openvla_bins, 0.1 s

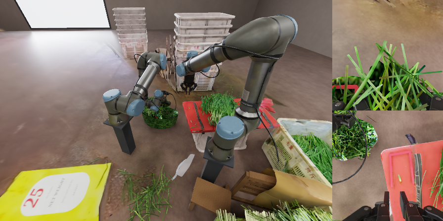R 177 -143 1093, 2 76 65, 100 4 -7, 20. L -2 -73 1508, 25 25 94, 91 26 -31, 71. Camera 745, 0 -76 -65

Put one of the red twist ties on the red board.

128 128 128 128 128 128 58 128 129 128 128 128 128 165
